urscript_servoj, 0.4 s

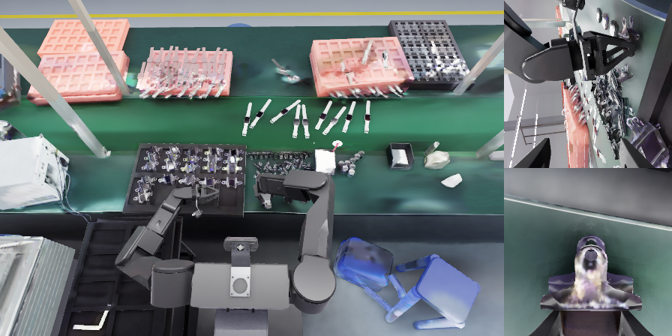R joints -75 13 117 -72 59 44 -50, 450 -76 22, -14 -3 -99, -18 98 0, 36. L joints 21 -40 -34 85 -54 0 57, 422 152 141, 18 -97 -19, -3 18 -98, 45. Camera -86 -47 1352, 47 3 -88, 2 -100 -2
servoj([-1.3150, 0.2214, 2.0372, -1.2631, 1.0235, 0.7618, -0.8755]) # right
rq_move(164) # right
servoj([0.3738, -0.7000, -0.6008, 1.4890, -0.9489, -0.0022, 0.9935]) # left
rq_move(140) # left

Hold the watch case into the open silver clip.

servoj([-1.2800, 0.2287, 2.0062, -1.2512, 1.0676, 0.7683, -0.8873]) # right
rq_move(181) # right
rq_move(137) # left
